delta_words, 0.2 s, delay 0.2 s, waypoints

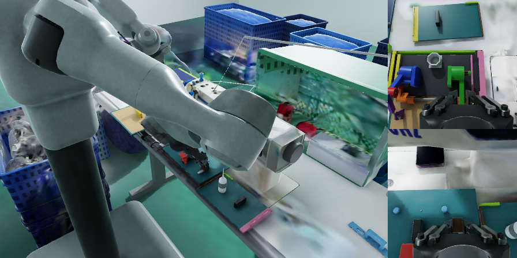R 42 682 747, 41 86 30, 59 0 -80, 19. L -94 615 1099, 28 94 22, 60 0 -80, 18. Camera 711, 0 58 82, 100 0 0

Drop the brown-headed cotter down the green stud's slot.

R up 15 tipaway 0 close 7 L left 30 up 30 tipaway 1 cw 6 tipright 3 open 6
